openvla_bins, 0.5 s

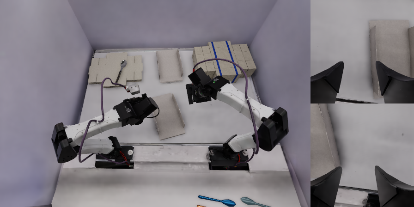R 217 -16 913, -4 4 100, 98 -17 5, 59. L -76 20 893, -5 -38 92, 96 -29 -6, 60. Camera 964, -4 -46 -88

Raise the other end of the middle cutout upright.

128 128 128 128 127 127 176 128 128 128 127 127 128 176
